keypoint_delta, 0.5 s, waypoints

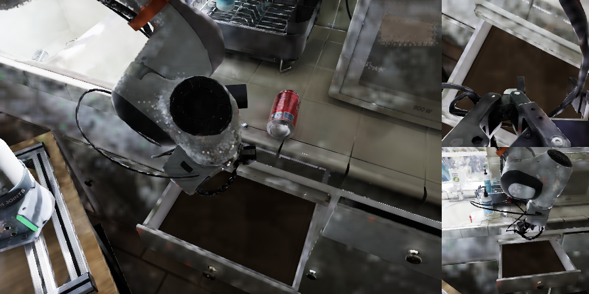R 2 552 434, 8 88 46, 100 -9 0, 51. Camera 585, 0 75 66, 100 0 0

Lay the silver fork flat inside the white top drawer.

R532449697471514428451522483
